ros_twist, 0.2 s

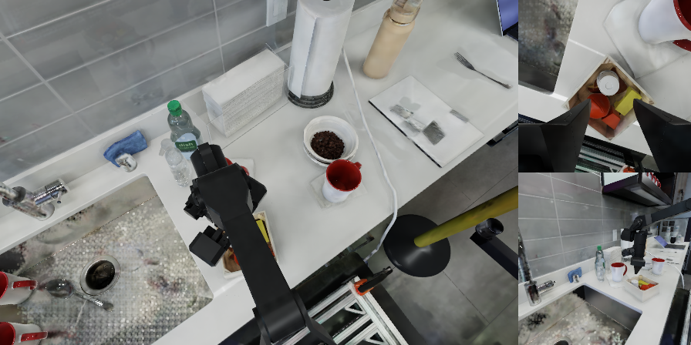R 323 -35 131, 6 2 -100, 42 -91 1, 50. Camera 149 0 750, 37 -23 -90, -52 -85 0

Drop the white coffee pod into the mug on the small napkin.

twist: {linear: {x: 0.008, y: 0.008, z: -0.092}, angular: {x: 0.00, y: 0.00, z: 0.00}}
gripper: {position: 0.050}
